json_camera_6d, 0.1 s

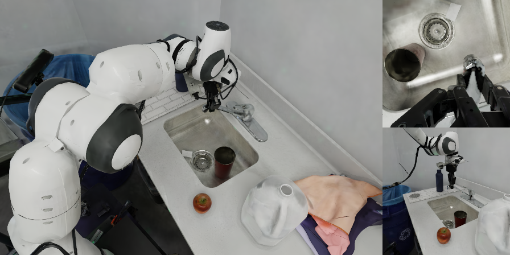R 76 -81 987, 1 61 80, -24 -77 59, 26. Camera 874, 0 -61 -79
{"arm": {"position": [0.076, -0.081, 0.987], "rotation": [-0.972, 0.191, -0.139, -0.237, -0.772, 0.589], "gripper": 0.026}}

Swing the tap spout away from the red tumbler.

{"arm": {"position": [0.071, -0.088, 0.996], "rotation": [-0.982, 0.149, -0.116, -0.189, -0.782, 0.594], "gripper": 0.052}}
